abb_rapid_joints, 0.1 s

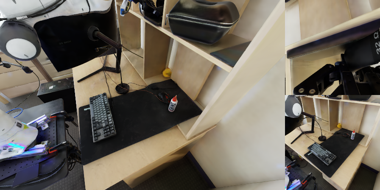R joints 7 47 11 -38 -47 126 62, 907 87 521, 74 -34 -58, 53 83 17, 18. Camera 483 -543 672, 32 60 -74, 88 -47 0
MoveAbsJ [7.4,47.3,10.7,-38.2,-47.5,125.6,61.6], vmax, fine, tool0;
g_MoveTo 18.1;

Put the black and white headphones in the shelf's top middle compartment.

g_MoveTo 4.8;
